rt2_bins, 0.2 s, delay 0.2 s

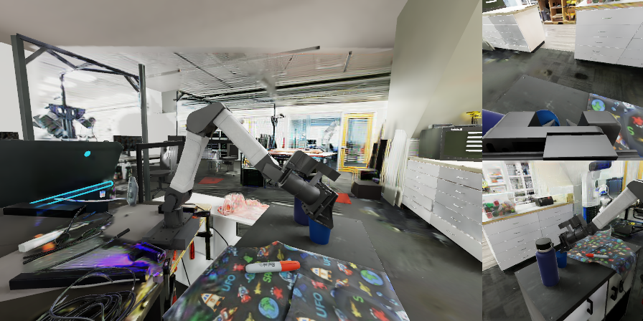R 506 -45 78, 84 5 -54, -1 -99 -12, 23. Camera 271 -539 319, -6 99 -11, 100 7 1

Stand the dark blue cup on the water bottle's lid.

0 128 128 128 128 128 128 219
